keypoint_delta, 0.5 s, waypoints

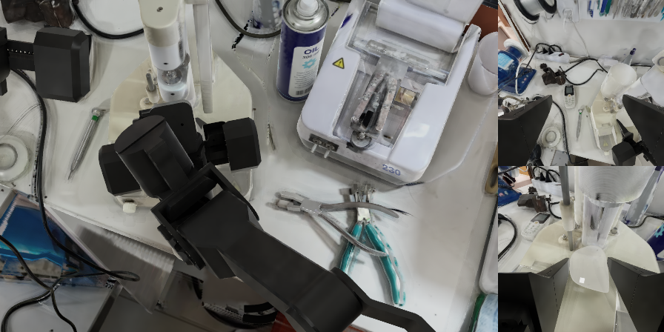R -92 726 343, -16 58 80, 98 -1 21, 45. L -227 526 356, 14 63 76, 99 -2 -17, 86. Camera 823, 0 93 37, 100 0 0

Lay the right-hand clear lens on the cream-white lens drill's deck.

R501506500505501500494501498
